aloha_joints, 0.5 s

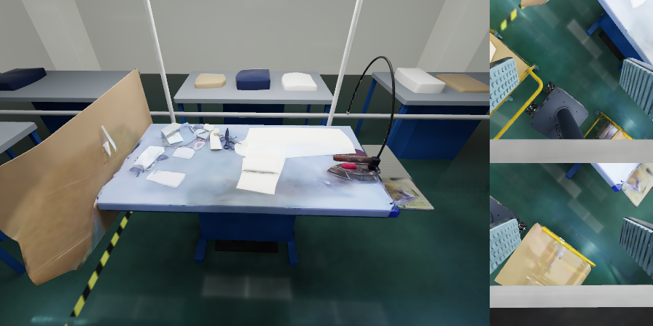R joints 54 1 -106 103 123 -19, 354 -489 523, 32 1 -95, 61 -76 20, 84. L joints -56 0 -106 78 -126 117, 357 500 521, 32 -1 -95, 64 -74 22, 84. Torso joints 351. Base. Head 0 39. Camera 107 -1 790, 78 0 -63, 0 -100 -1
[-0.986, 0.004, -1.843, 1.355, -2.195, 2.048, 1.00, 0.944, 0.022, -1.854, 1.789, 2.152, -0.329, 1.00, 0.351, 0.000, 0.000, 0.000, 0.000, 0.685]

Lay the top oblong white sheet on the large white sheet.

[-0.986, 0.004, -1.844, 1.353, -2.195, 2.048, 1.00, 0.943, 0.023, -1.854, 1.789, 2.151, -0.329, 1.00, 0.351, 0.016, -0.001, 0.000, 0.000, 0.685]
